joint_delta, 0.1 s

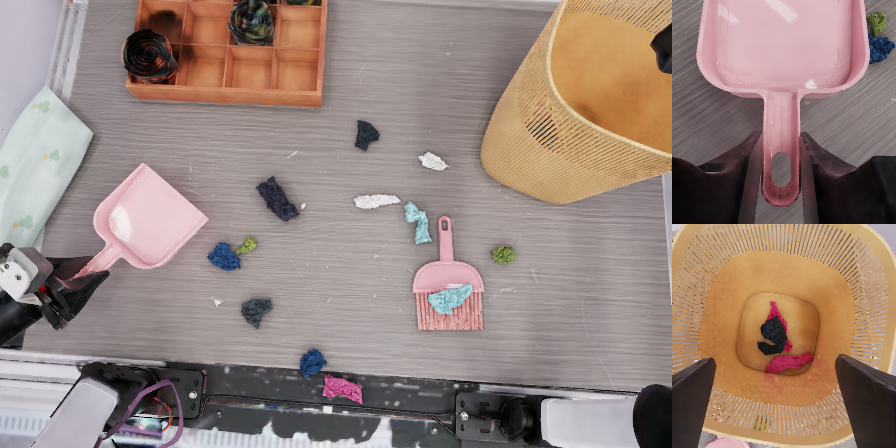R joints -6 103 132 -67 0 1, 436 -348 373, 79 -8 -61, -11 -99 -1, 87. L joints 60 70 39 -71 62 104, 187 361 112, 72 -52 -46, -59 -81 0, 25. Camera 161 -1 751, 18 1 -98, 7 -100 0

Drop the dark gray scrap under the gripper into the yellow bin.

R500497499504500500501 L500500500500500500475
